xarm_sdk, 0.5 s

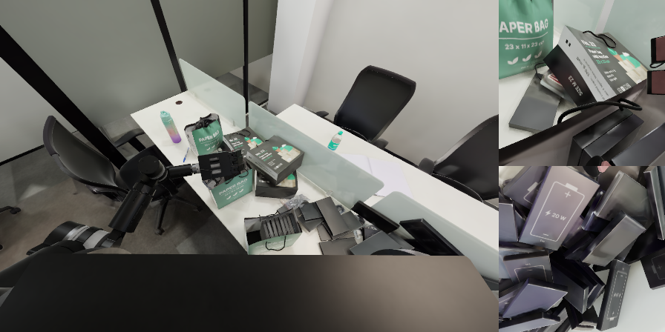R 46 -508 242, 59 9 -80, 41 -89 21, 96, tips -34 87 164, 14 190 211, 13 216 187, 13 235 156. L 613 125 237, -14 -49 -86, -84 52 -15, 73, tips -31 -95 159, 3 -184 190, -21 -194 156, -19 -212 127. Base. Camera 113 1 947, 59 0 -81, 1 -100 0
right.set_servo_cartesian([45.6, -507.7, 242.2, 165.6, -34.0, 32.9])
right.set_gripper_position(699)
right.move_thumb(-33.8, 87.4, 164.1)
right.move_index(14.5, 190.3, 211.4)
right.move_middle(12.9, 215.8, 186.9)
right.move_ring(12.7, 234.6, 156.4)
left.set_servo_cartesian([613.5, 124.6, 237.0, -169.8, -29.1, -126.5])
left.set_gripper_position(511)
left.move_thumb(-31.0, -94.6, 159.4)
left.move_index(3.1, -184.5, 189.5)
left.move_middle(-20.6, -194.0, 156.2)
left.move_ring(-19.4, -211.7, 126.8)
base.move(0.0, 0.0, 0.0)

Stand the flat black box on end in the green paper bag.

right.set_servo_cartesian([45.6, -507.7, 242.2, 165.5, -33.9, 32.9])
right.set_gripper_position(696)
right.move_thumb(-33.9, 87.4, 164.0)
right.move_middle(12.6, 215.7, 186.8)
right.move_ring(12.2, 234.3, 156.2)
left.set_servo_cartesian([613.6, 125.1, 233.3, -169.8, -29.1, -126.5])
left.set_gripper_position(502)
left.move_thumb(-30.9, -94.6, 159.6)
left.move_index(3.3, -184.8, 189.8)
left.move_ring(-20.2, -210.8, 126.3)
